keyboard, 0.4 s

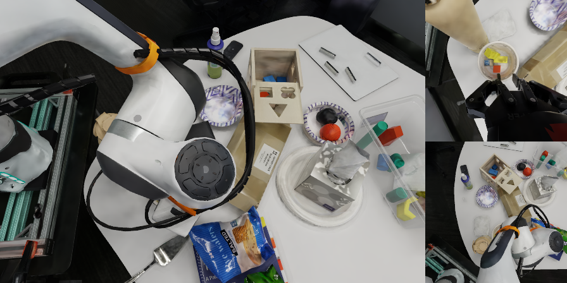R -57 612 188, -15 96 23, 95 7 32, 38. Camera 739, 0 89 45, 100 0 0

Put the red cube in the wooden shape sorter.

> a5 f9 s7
